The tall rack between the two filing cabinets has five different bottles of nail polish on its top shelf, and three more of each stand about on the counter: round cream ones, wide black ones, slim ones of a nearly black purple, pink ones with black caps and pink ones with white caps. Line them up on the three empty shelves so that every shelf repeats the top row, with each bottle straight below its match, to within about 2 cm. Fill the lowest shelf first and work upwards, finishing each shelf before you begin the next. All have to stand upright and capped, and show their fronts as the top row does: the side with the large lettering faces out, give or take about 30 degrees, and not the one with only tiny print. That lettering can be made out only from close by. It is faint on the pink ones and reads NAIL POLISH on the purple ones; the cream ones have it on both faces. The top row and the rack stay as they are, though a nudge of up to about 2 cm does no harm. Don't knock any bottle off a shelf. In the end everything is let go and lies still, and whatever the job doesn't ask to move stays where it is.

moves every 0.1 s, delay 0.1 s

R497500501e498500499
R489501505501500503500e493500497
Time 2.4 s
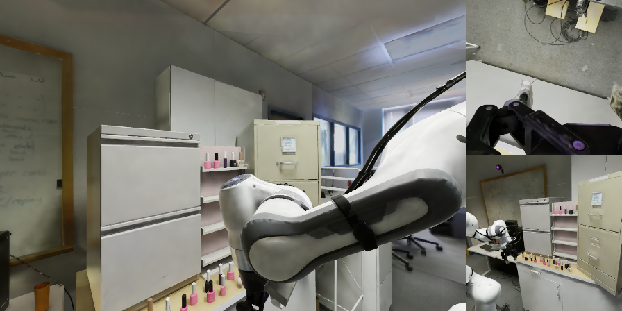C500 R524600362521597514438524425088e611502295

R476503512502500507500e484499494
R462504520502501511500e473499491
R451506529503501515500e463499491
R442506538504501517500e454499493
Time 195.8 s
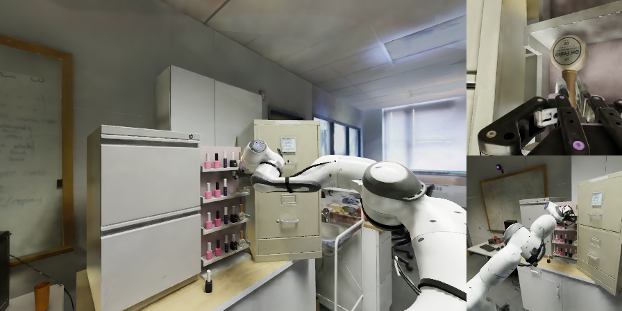C500 R513535518482550585402499480016e608528381

R502500498
R502501498
R502502499
R503503499
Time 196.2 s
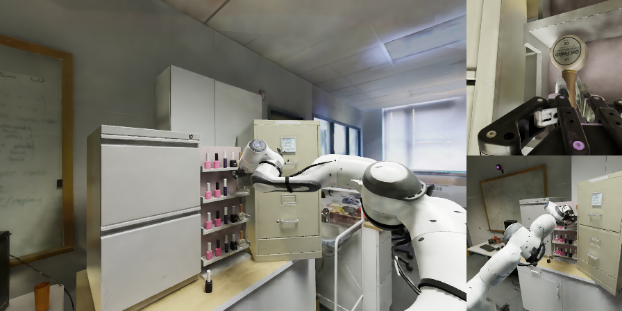C500 R513534517482550585402499480016e608528381

R503503499
R502503499
R502503499
R502502499
R502502499
R502501499
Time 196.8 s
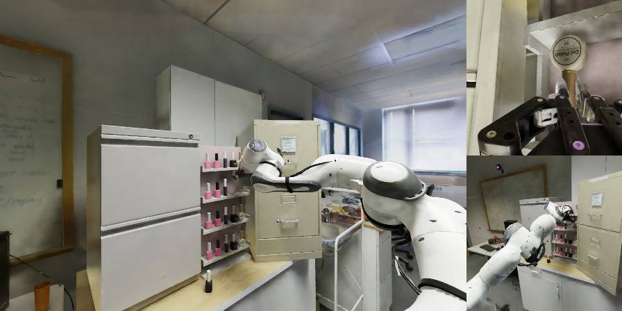C500 R513534517483550585402499480016e608528381

hold
hold
hold
hold
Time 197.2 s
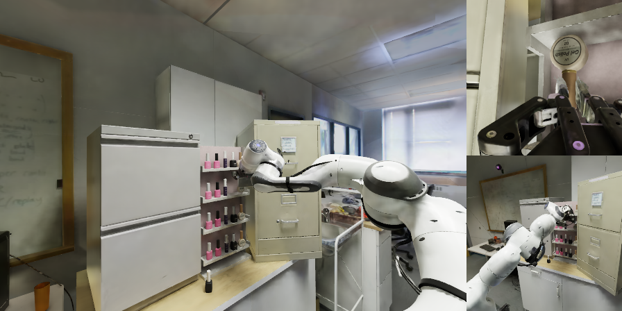C500 R513535517483550585402500481016e608528380

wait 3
R500504501
R500508501
R500509501
R499508501
R499504501501499500524
R498503501501499500524
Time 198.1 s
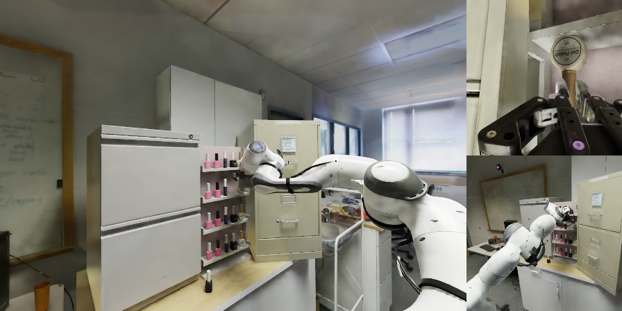C500 R514536517484551585402500481016e609528380

R498503501501499500523
R498503501500499500515
R498503501500499500506
R498503501
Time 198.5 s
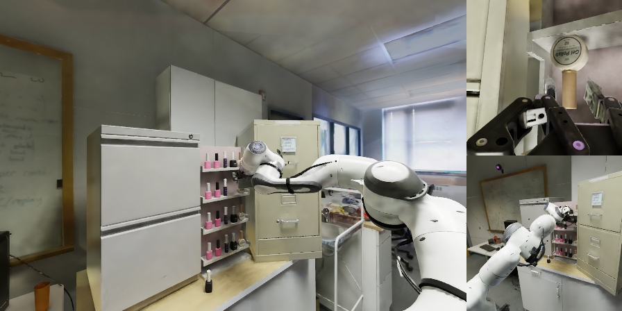C500 R514536517484551585402500481040e609528380

R500501496
R502499492
R504497486
R504494481
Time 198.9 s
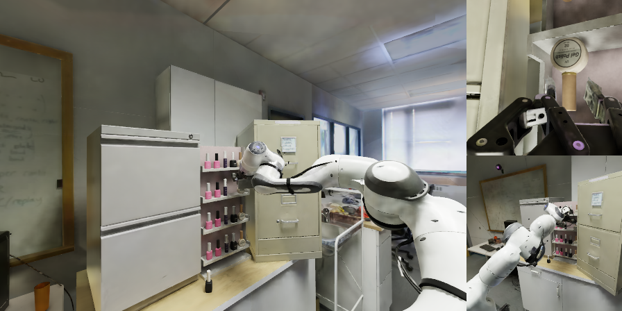C500 R514537516484551585402500481040e609527380

R502497471500495501500
R499502464500491501500
R492517456499481501500
R487531452498474501500
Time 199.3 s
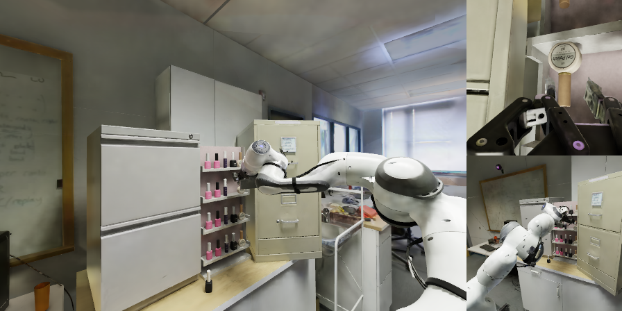C500 R514536509480550584403501477040e615525377

R481544451498468500500
R477549451497464501500
R472550452497462502500
R469547453497462503500
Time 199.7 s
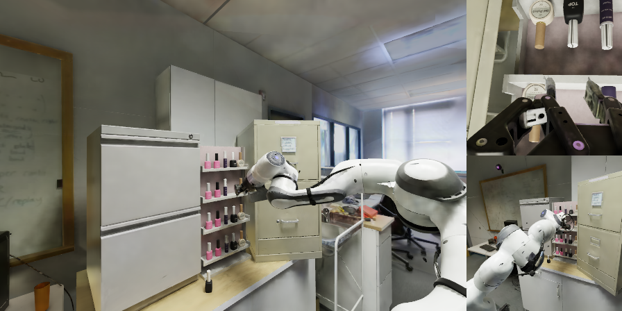C500 R511551497461552576412503453040e627529374

R466545454498463504506
R465543456499464504506
R464544457499466505500
R465545458500468505500
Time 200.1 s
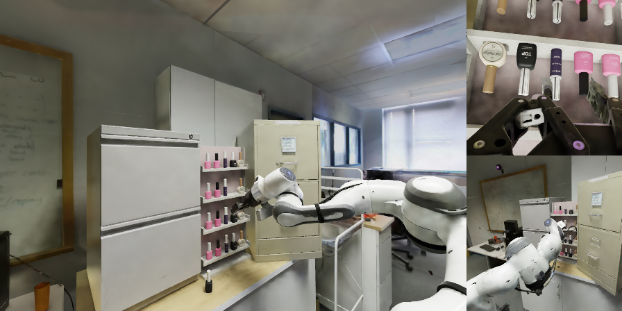C500 R503570484441557557432502427046e636542379

R464546459500470505500
R462547459500472505500
R459548460500474505500
R458548460501476506500
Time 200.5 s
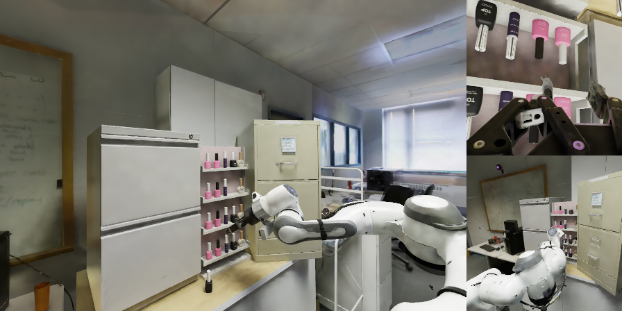C500 R496589471429559538454501411046e639556384

R458548463501480506500
R460548466501484506500
R464542474501489505500e481522514
R467536482503493505500e479512513
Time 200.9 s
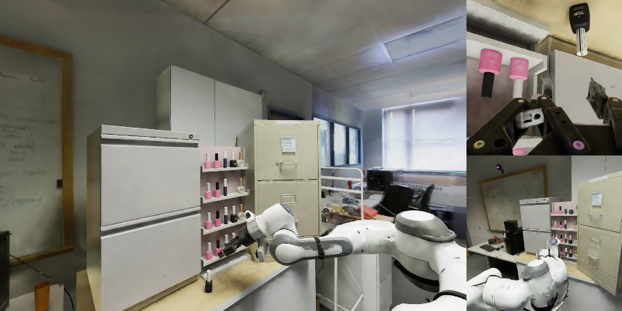C500 R486609458423560523470498405046e638568388

R474524492504496504500
R479515499504498503500
R484502505504499503500
R487493509504500503500
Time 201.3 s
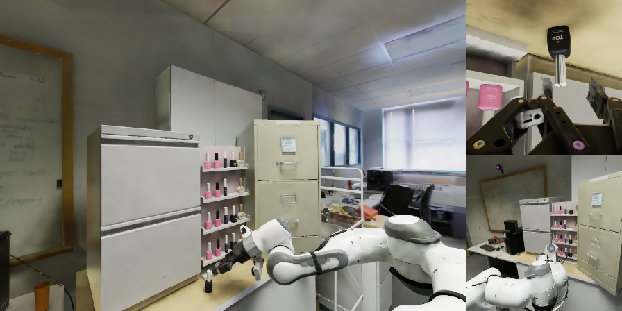C500 R481621452421559519475497403046e634571390

R488489510503500503500
R489488510503500503500
R488488509503500503500
R488488509503500503500
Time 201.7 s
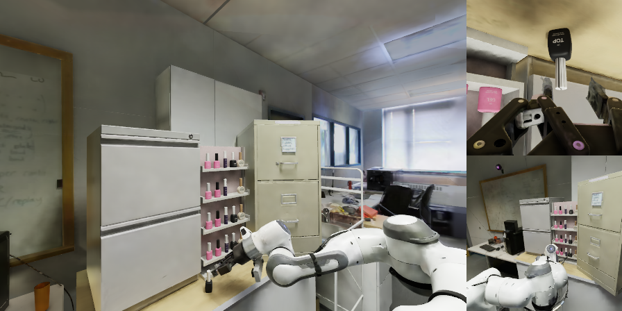C500 R481621453421558519475498403046e634572390

R489490507502500502500
R492493505
R496495503
R500497502
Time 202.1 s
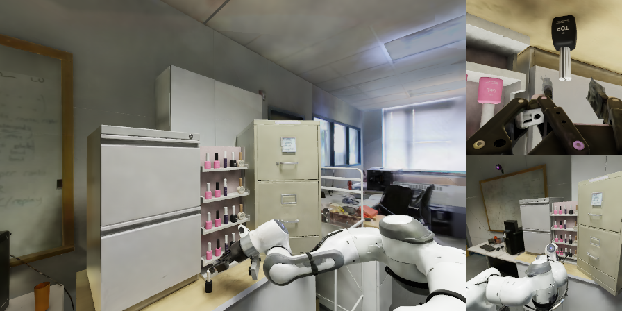C500 R478619455420556520475499403046e632572391

R502499501
R503500500
R503501499
R502501498
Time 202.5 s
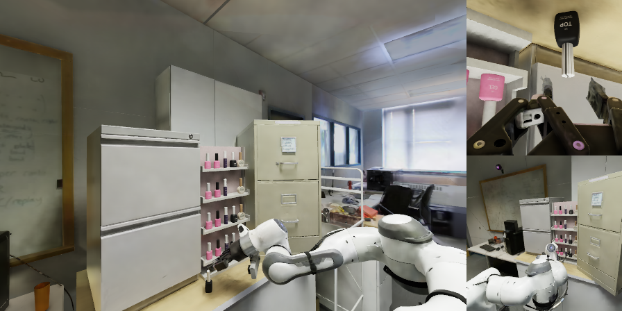C500 R477619455420556521475500403046e631571392

R502501498
R502501498
R502501498
R502501498
R502501498
R502501498
R501501497
R501501498
hold
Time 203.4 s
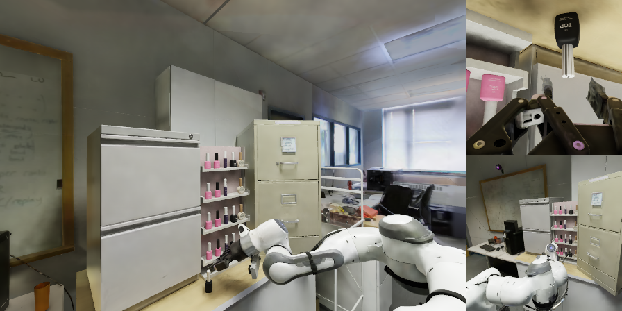C500 R478619455420556521475500403046e632572391

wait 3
R496510501
R493520501
R489529502
R485534504
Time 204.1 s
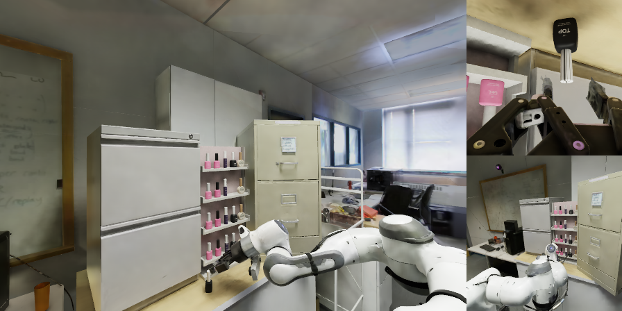C500 R478621455421557520475499403046e631572392

R484524506e480507509
R485514507501501503500e482504508
R488505507502501503500
R491500507502501502500
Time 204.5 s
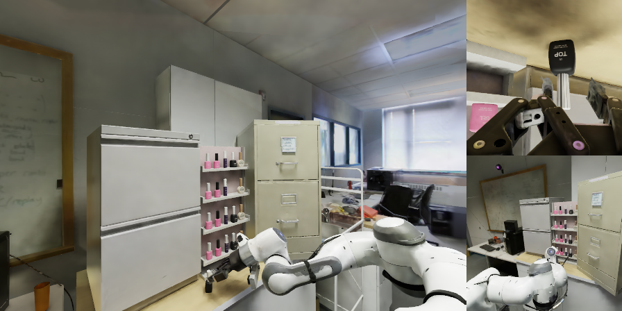C500 R477629454421558519475498403046e629574393

R492499507502501502460
R493500507502501501460
R493501505501501501460
R495501503501500500467
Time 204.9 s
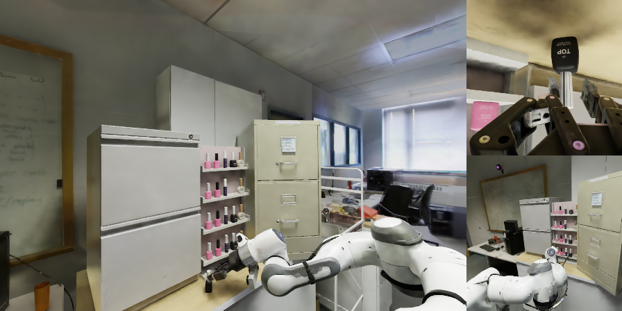C500 R475629455420556520475499403028e628574393

R497501502501500500477
R500500501500500500485
R503490502500501500486e500486499
R505479502500502499486e503479497
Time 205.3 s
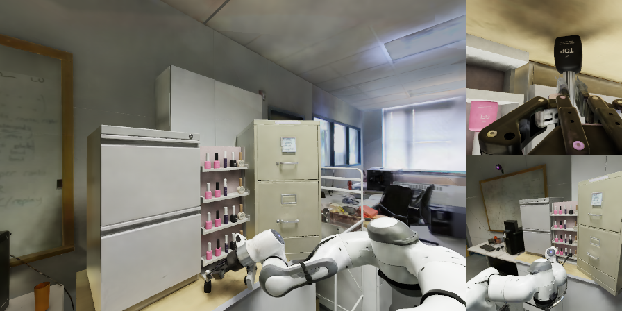C500 R474629456420556521475500403015e626574394

R510460506500508499490
R516444509500513499490
R523431513500518499490
R531426514500521498490
